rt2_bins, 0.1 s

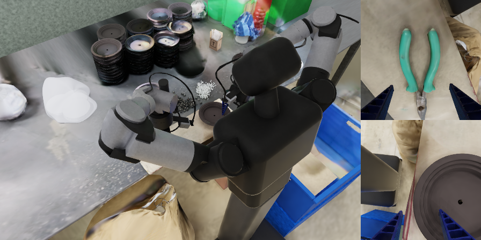R 232 -103 57, -7 46 -88, 99 15 0, 51. L 289 199 42, -4 -8 -100, -89 45 -1, 78. Camera -265 529 987, 51 -38 -78, -60 -80 0

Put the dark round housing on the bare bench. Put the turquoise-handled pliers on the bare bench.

0 128 129 127 128 128 128 132 128 127 127 128 128 128 63
